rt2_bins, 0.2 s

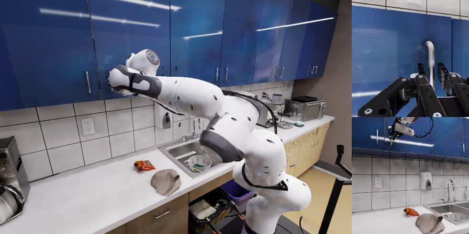R 686 346 661, 90 24 -35, -27 96 -2, 23. Camera -242 581 758, 79 -54 -30, -57 -82 0

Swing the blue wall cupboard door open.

0 128 128 128 128 128 128 188
